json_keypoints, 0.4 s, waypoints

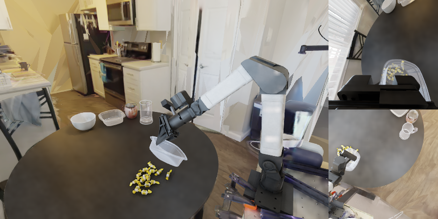R 421 67 183, 69 36 -63, -12 -79 -60, 14. Camera 52 578 625, 51 -76 -41, -83 -56 0
{"arm": {"points": [337.7, 23.2, 258.4, 422.8, 80.0, 193.4, 418.6, 53.3, 173.3]}}

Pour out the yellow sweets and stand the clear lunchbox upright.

{"arm": {"points": [324.8, -33.2, 269.9, 412.3, -0.4, 193.9, 410.8, -19.0, 186.8]}}
